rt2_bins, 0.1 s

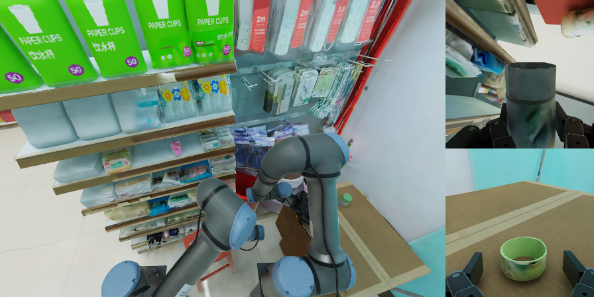R 300 -581 806, -44 -86 -25, -89 45 0, 81. L 285 39 699, 18 93 -33, -93 6 -36, 46. Camera -101 -70 1786, 69 1 -72, -1 -100 -3

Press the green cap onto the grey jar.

0 127 125 127 128 128 128 19 128 128 128 128 128 128 238
